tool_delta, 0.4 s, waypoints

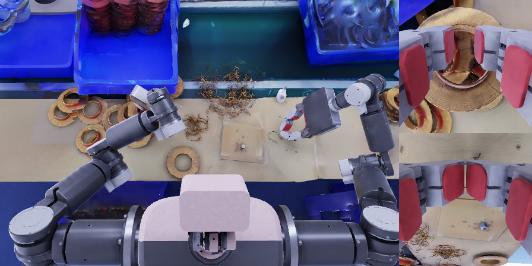R 342 1156 446, -41 91 -1, 4 1 -100, 7. L -203 1094 518, -22 91 34, 82 36 -44, 38. Camera 1194, 0 93 36, 100 0 0

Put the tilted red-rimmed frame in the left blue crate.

R494484479498513462517 L475477451471519482537
